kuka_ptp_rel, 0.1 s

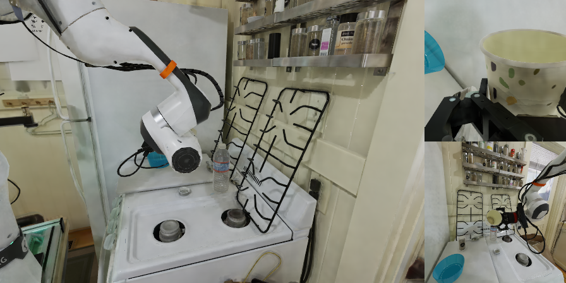R joints 34 8 -38 -141 101 98 -26, 522 213 266, 30 95 -9, 51 -8 86, 74. Camera 256 -550 508, 44 83 -34, 89 -46 2

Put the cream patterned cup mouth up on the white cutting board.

PTP_REL {A1 0.86, A2 1.19, A3 1.30, A4 -0.26, A5 1.25, A6 0.29, A7 9.50}
